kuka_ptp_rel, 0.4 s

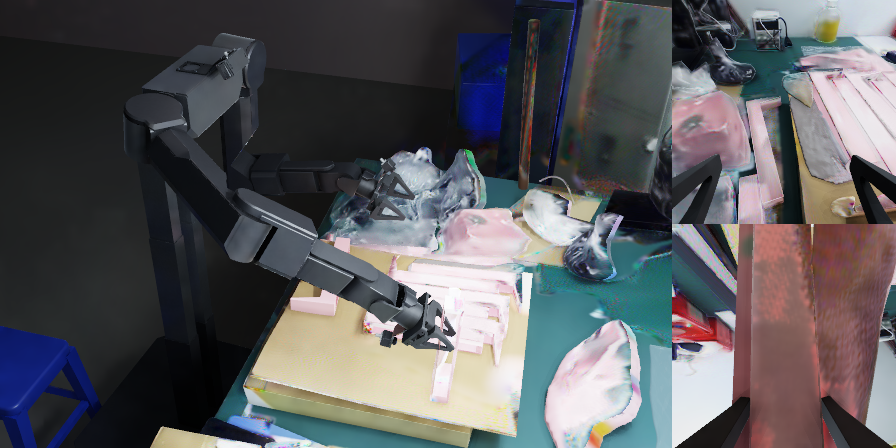R joints -82 35 118 -60 66 9 -2, 676 -281 269, 79 18 -59, -15 98 9, 37. L joints -4 -5 2 105 5 1 -32, 448 235 223, 94 2 -35, 1 -100 -1, 99. Camera 854 -1473 1361, -27 78 -56, 94 33 0

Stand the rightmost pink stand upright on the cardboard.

R: PTP_REL {A1 2.63, A2 -0.29, A3 -2.92, A4 3.85, A5 7.59, A6 -4.12, A7 -2.44}
R: GRIP(0.0)
